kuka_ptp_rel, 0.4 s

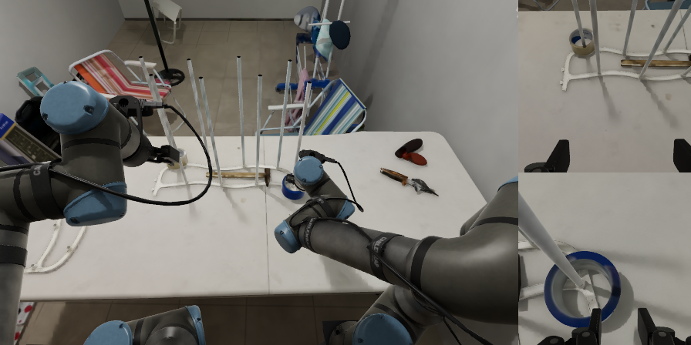R joints -52 -92 -133 -29 66 54, 512 -214 127, 48 -18 -86, -34 -94 1, 35. L joints -77 -55 -112 -77 85 11, 376 227 422, 46 0 -89, 0 -100 1, 88. Camera -60 -19 927, 62 -2 -78, -2 -100 1

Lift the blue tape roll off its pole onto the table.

R: PTP_REL {A1 1.23, A2 -12.34, A3 -1.34, A4 14.48, A5 -9.17, A6 6.15}
R: GRIP(35.6)
